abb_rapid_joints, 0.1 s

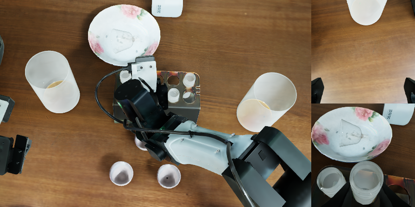R joints 45 103 50 16 33 21, 377 8 107, 86 11 -50, 14 -99 3, 29. L joints 18 47 51 -67 15 28, 193 269 195, 48 -11 -87, -23 -97 0, 87. Camera 4 3 856, 38 -4 -92, 1 -100 4
T_ROB_R: MoveAbsJ [45.0,102.9,49.5,16.0,33.2,20.9], vmax, fine, tool0;
T_ROB_R: g_MoveTo 28.6;
T_ROB_L: MoveAbsJ [17.9,47.3,50.7,-67.2,15.1,27.6], vmax, fine, tool0;
T_ROB_L: g_MoveTo 87.4;

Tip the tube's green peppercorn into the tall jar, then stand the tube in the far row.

T_ROB_R: MoveAbsJ [45.1,104.0,49.1,17.5,32.5,20.9], vmax, fine, tool0;
T_ROB_R: g_MoveTo 24.0;
T_ROB_L: g_MoveTo 88.4;
